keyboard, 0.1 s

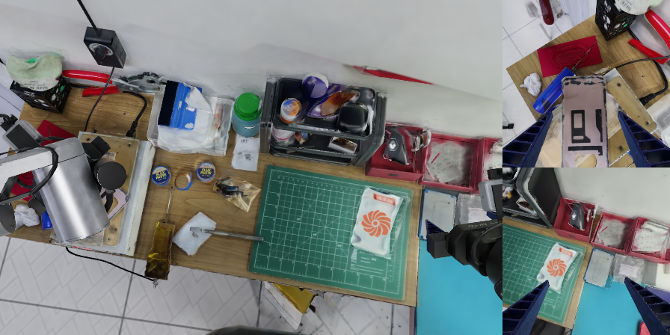R 346 775 131, -8 82 56, 99 0 15, 103. L -326 815 227, -38 85 36, 67 -1 74, 88. Camera 961, 0 96 27, 100 0 0

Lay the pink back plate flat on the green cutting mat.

L> f8
